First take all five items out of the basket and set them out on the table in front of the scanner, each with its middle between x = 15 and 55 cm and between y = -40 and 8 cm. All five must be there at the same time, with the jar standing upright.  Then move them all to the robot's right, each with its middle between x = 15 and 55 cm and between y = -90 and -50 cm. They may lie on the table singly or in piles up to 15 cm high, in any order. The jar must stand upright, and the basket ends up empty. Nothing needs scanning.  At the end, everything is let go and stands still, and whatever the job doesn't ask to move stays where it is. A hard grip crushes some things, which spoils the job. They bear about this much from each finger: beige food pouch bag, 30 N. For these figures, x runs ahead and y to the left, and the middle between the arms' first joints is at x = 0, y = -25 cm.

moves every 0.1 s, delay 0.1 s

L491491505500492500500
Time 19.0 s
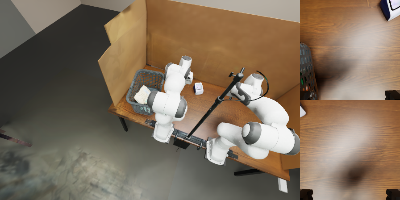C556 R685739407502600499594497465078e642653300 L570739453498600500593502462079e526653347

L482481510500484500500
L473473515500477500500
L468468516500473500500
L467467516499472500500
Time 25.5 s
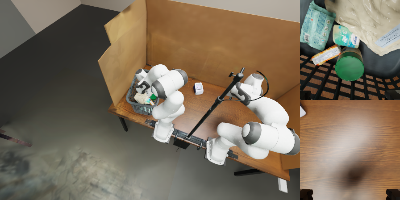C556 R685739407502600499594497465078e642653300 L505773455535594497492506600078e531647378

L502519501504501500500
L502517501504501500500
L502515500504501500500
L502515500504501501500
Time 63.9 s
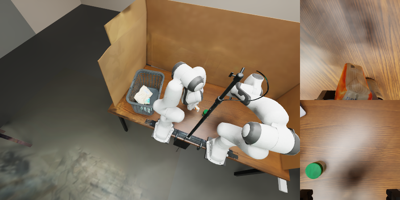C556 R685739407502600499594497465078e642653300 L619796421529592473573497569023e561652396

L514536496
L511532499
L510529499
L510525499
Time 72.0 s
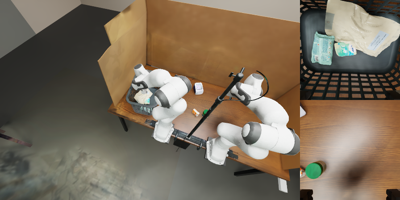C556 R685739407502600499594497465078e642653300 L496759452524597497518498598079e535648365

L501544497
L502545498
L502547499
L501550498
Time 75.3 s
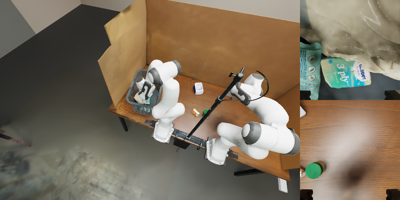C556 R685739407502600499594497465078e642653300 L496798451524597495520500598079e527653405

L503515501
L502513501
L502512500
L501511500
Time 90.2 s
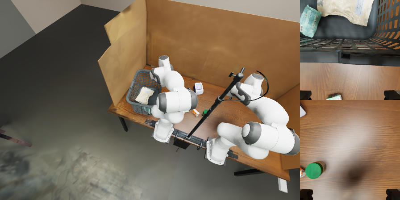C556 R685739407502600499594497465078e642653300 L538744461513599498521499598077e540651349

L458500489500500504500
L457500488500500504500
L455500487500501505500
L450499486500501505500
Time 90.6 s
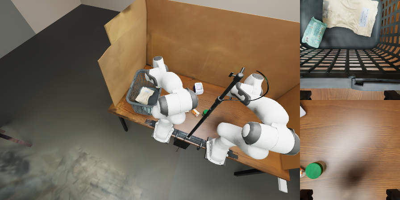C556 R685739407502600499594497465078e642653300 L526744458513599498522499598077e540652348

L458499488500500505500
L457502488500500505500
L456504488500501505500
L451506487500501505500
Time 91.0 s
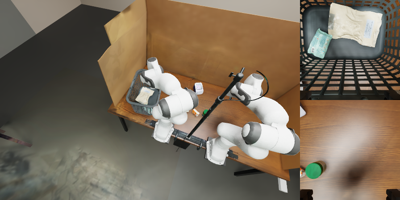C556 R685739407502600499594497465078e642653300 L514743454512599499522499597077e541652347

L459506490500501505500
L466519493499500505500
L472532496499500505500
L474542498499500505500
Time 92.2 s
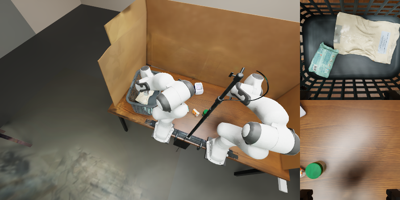C556 R685739407502600499594497465078e642653300 L500761450510599498523499597077e538649358

L492517503500500504500
L492516503500501504500
L493516503500501503500
L493514503501501503500
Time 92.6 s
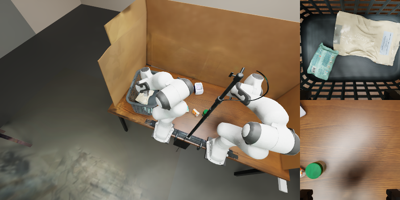C556 R685739407502600499594497465078e642653300 L500765450510599498523500597077e537648361

L493511503501500503500
L494509503501500503500
L495507503501500503500
L495506504501500503500
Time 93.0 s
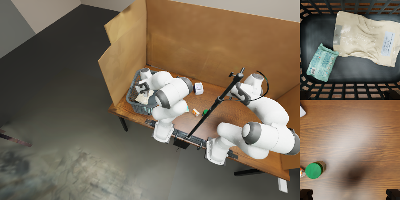C556 R685739407502600499594497465078e642653300 L499766449510599498523500597077e536648362

L495506504501500503500
L496505502
L497504501
L498502500
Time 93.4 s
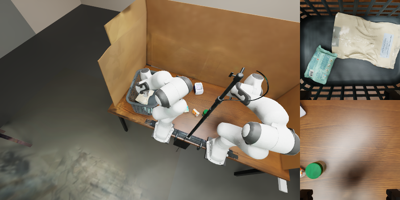C556 R685739407502600499594497465078e642653300 L499767450508600499523499597077e536648364

hold
hold
hold
hold
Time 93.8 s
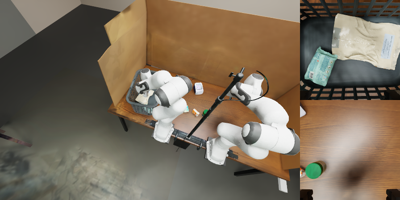C556 R685739407502600499594497465078e642653300 L498768450507600498524500597077e536648365

L500499501e501500500
L499500502501499499500e501500502
L499500504502500498500e500499505
L499502507504501496500e500499509
L499503510505501493500e500498514
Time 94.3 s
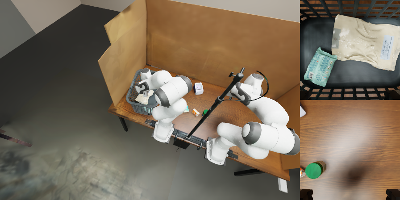C556 R685739407502600499594497465078e642653300 L498768451507600500523499597077e536647365

L497505513507502492500e499498520
L494507516509503491500e498497525
L491508518510504492500e497497529
L488509520511503493500e495498532
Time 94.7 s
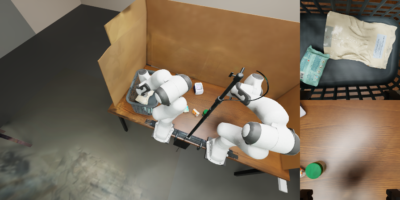C556 R685739407502600499594497465078e642653300 L497769453514599507522489597077e536647368

L484510521512503494500e493499535
L482512521513502495500e492499536
L479513519514502497500e490500537
L477515517514501499500e489501538
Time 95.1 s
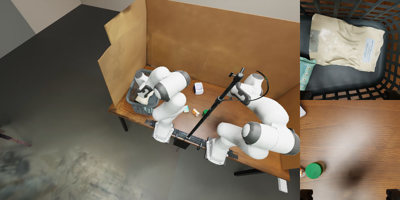C556 R685739407502600499594497465078e642653300 L493771458520596520521476595077e534647375

L475517515513500500500e488503538
L474518512512500502500e486504538
L473520510511499504500e485505537
L474521507510498505500e483506536
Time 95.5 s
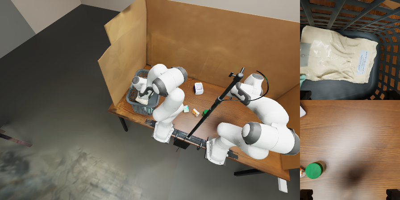C556 R685739407502600499594497465078e642653300 L486776459518593533518464591077e532647383

L475522504509498506500e483507534
L477523501507498507500e482508532
L479522499505498507500e483508530
L482522499504498507500e483509528
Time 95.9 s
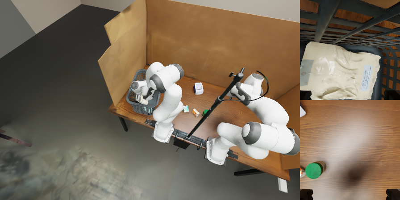C556 R685739407502600499594497465078e642653300 L479782457510591541516458589077e528649391

L484520498503498506500e483509525
L487519499502498506500e484509523
L489517499502499505500e485508520
L492514501501499504500e487507517
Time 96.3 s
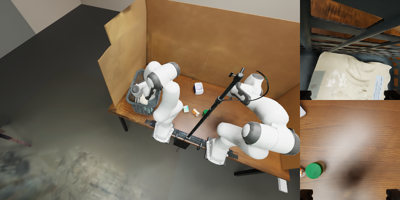C556 R685739407502600499594497465078e642653300 L475788453503591542515458590077e524650397

L494511503501500503500e489506514
L496507506502500503500e492505511
L497504509502501502500e494504508
L497502510502501502500
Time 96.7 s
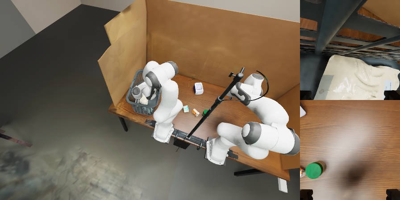C556 R685739407502600499594497465078e642653300 L474791451500591541514460591077e522652399

L497500511503502501500
L498500511503502501500
L498500510503502501500
L499500509
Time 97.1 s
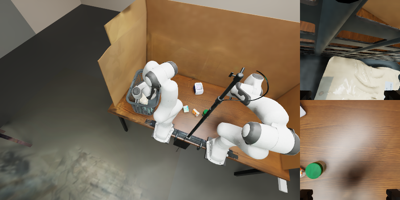C556 R685739407502600499594497465078e642653300 L473791451499591541515460590077e521652400

L500501506
L500501504
hold
hold
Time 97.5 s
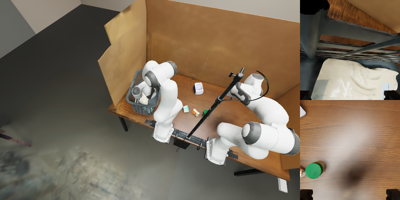C556 R685739407502600499594497465078e642653300 L473792453498591542516459590077e521652401

hold
hold
hold
L501512498499498499500
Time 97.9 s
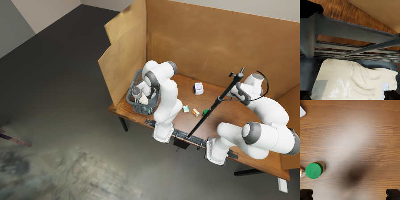C556 R685739407502600499594497465078e642653300 L473792453499591542516458589077e520653402

L501525496497496498500
L500537495495494498500
L498545495494494498500
L497544497494496499500
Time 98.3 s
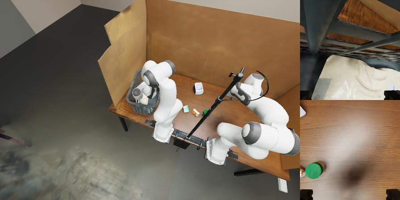C556 R685739407502600499594497465078e642653300 L474797452499591542511459590077e517655405

L495539499495498500500
L494529499496499500500
L494520500
L495511500
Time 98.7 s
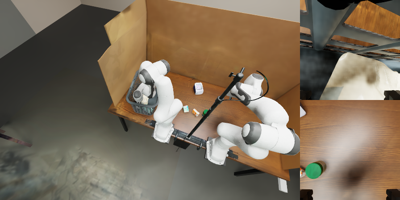C556 R685739407502600499594497465078e642653300 L474808452500592538508462592077e511661414

L496505500
L497501506
L499500511
L502500514500501501500
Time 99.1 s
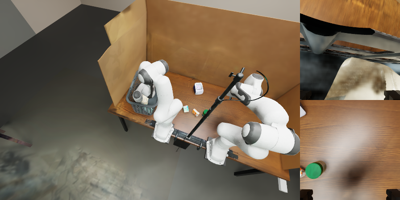C556 R685739407502600499594497465078e642653300 L473810452499592538508462592077e510662416

L506500515500501499500
L512500510500504497500
L517500505500506494500
L521499501500507492500
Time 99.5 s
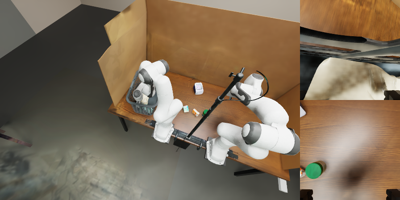C556 R685739407502600499594497465078e642653300 L474809456501592540511461591077e510663417

L523498498501508491500
L525497495501508490500
L526494494501508490500
L530494494502508489500
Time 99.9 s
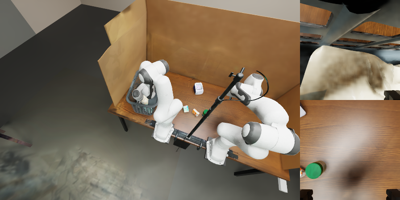C556 R685739407502600499594497465078e642653300 L478810458510591541517458589077e510662416

L534494494501508488500
L536494493501509488500
L537494493501509488500
L531495492500506490500
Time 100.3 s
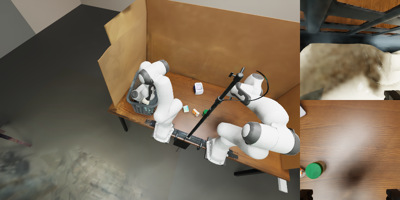C556 R685739407502600499594497465078e642653300 L483809458520588542522454586077e510661414

L525495492499503492500
L519492493498501495500
L516488494498501496500
L515480497498500497500
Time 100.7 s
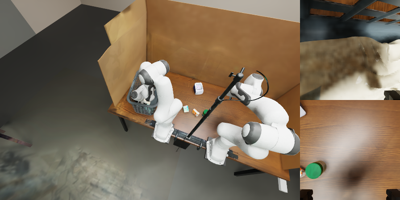C556 R685739407502600499594497465078e642653300 L486809458526587543523451584077e511660413

L512473499
L511461503
L511452505500498500500
L512446508
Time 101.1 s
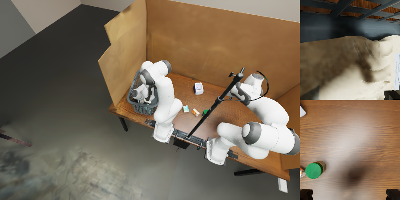C556 R685739407502600499594497465078e642653300 L488804459527586543522451584077e514658410

L514444510
L515446512499498500500
L516448513500498501500
L517453515
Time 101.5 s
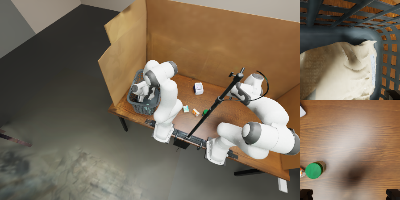C556 R685739407502600499594497465078e642653300 L488790465526586545522450584077e522652401

L517457515
L516461517499498500500
L515464518
L513474511
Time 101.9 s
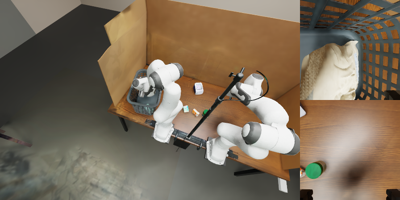C556 R685739407502600499594497465078e642653300 L491779472525585546521449583077e528649394

L510483505
L507491500
L506495497
L506495497
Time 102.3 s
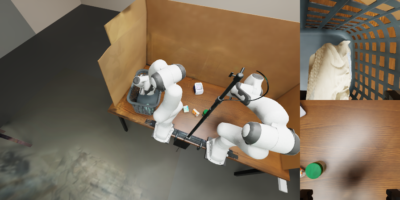C556 R685739407502600499594497465078e642653300 L492775475524585547521448583077e531648392

L506495497
L505496497
L504497496
L502499496
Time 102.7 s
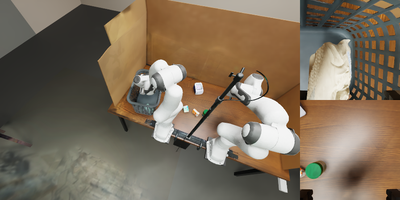C556 R685739407502600499594497465078e642653300 L493774475524586545521450584077e532648391

L500500498
hold
hold
hold
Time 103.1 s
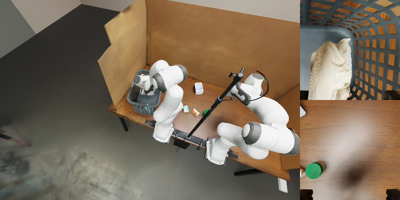C556 R685739407502600499594497465078e642653300 L494773474524586545520450584077e533648389

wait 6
L498505498500500501483
L498507496500500501483
L498510494
L498510495500500501507
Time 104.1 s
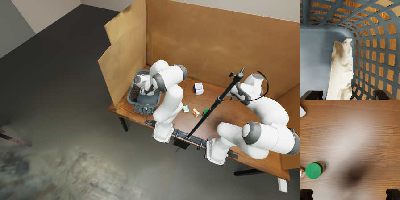C556 R685739407502600499594497465078e642653300 L494774474524586545520450584056e533648390

L497511494500500501492
L497511494501500501492
L497512493
L497512493501500502505
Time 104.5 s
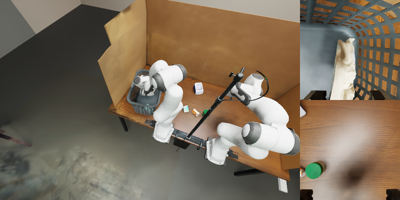C556 R685739407502600499594497465078e642653300 L494775472525586545519451585047e532648390

L497510495501500502480
L497507496501500502480
L496506497501500502491
L496505498501500502509
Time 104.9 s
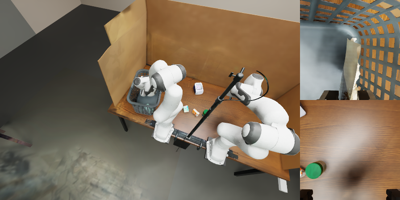C556 R685739407502600499594497465078e642653300 L494777471525586544519451585023e531648391

L496505498
L496505498
L497504498
L498503499
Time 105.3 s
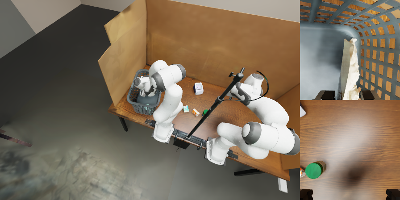C556 R685739407502600499594497465078e642653300 L494777471524586545519450585027e531648391

L499502499
hold
hold
hold
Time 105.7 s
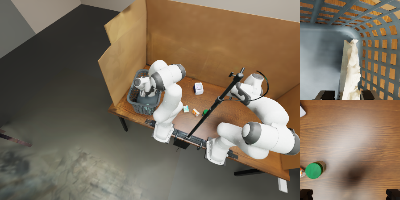C556 R685739407502600499594497465078e642653300 L493778471524586545520450584027e531648392

hold
L500499501500500500481
L500499501500500500481
L500499501500500500493
